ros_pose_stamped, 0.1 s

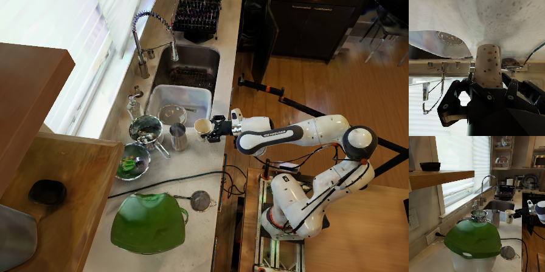R 423 -325 130, 90 -4 -44, 5 100 0, 79. Camera 303 321 1197, 9 -49 -86, -98 -18 0
pose: {position: {x: 0.4234, y: -0.3249, z: 0.1301}, orientation: {x: 0.021, y: 0.848, z: -0.013, w: 0.529}}
gripper: {position: 0.0788}

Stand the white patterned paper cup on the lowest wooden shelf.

pose: {position: {x: 0.4246, y: -0.3248, z: 0.1351}, orientation: {x: 0.019, y: 0.847, z: -0.013, w: 0.530}}
